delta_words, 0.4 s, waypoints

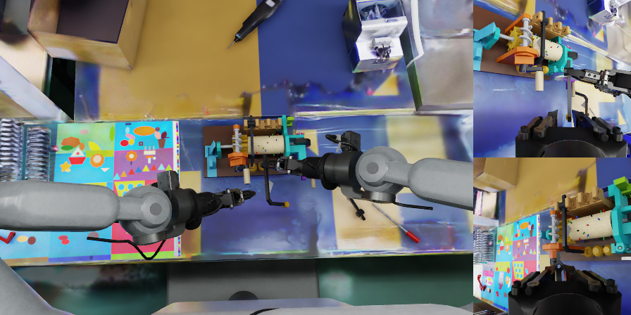R 75 970 246, -68 70 22, 72 69 4, 16. L 27 941 168, 67 69 27, 71 -70 3, 25. Camera 1135, 0 96 26, 100 0 0

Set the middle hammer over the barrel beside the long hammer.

R left 10 up 2 near 6 tipnear 1 cw 1 tipleft 1 close 16 L right 1 up 1 near 1 open 1
